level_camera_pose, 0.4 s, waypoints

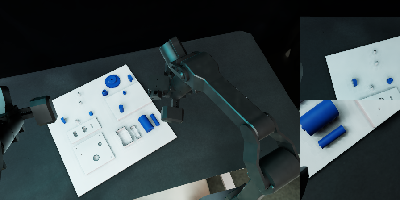R 43 653 364, -27 94 19, 10 -17 98, 86. L -329 512 265, -19 62 76, 97 -1 25, 86. Camera 807, -1 88 48, 100 2 0
R511663341473594519510483598086 L418628316481562576597499525086

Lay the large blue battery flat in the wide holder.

R501675333480598497463495593086
